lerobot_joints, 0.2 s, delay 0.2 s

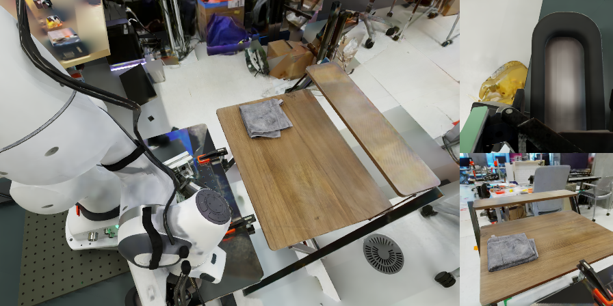R joints -17 -8 -40 -171 -55 141 -19, 79 -232 125, -46 -10 -88, -23 97 0, 88. Camera 209 -374 833, 17 55 -82, 96 -29 0
{"j1.pos": -17.3, "j2.pos": -8.1, "j3.pos": -40.4, "j4.pos": -170.9, "j5.pos": -55.2, "j6.pos": 140.7, "j7.pos": -19.3, "grip.pos": 100}

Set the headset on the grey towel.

{"j1.pos": -17.2, "j2.pos": -7.6, "j3.pos": -40.3, "j4.pos": -170.5, "j5.pos": -55.1, "j6.pos": 140.9, "j7.pos": -19.4, "grip.pos": 100}
